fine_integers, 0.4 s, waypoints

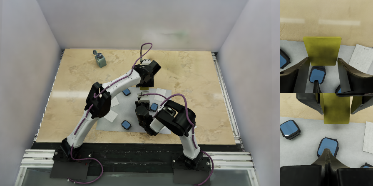R 341 -31 35, 97 12 -20, 12 -99 -1, 0. L 428 -43 68, 53 1 -85, 7 -100 3, 53. Camera -156 -34 966, 50 1 -86, 6 -100 2
34103,-3088,3501,-23672,-1321,-19298,0,42796,-4318,6811,30081,1181,8724,5342

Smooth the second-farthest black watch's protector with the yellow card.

35696,-1176,8506,-21753,-278,-19927,0,43834,12,11452,29422,2541,9164,1260
